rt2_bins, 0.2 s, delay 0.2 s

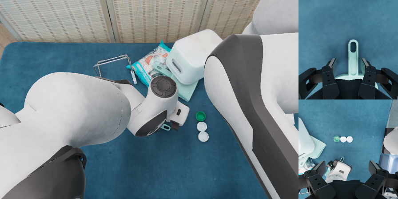R 323 -244 368, -5 0 -100, -100 -3 5, 85. L 368 -91 26, 0 -1 -100, -88 48 0, 49. Camera 134 -41 858, 37 -1 -93, -7 -100 -1

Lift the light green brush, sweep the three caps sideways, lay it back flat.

0 128 128 128 128 128 128 0 128 128 148 128 129 129 1
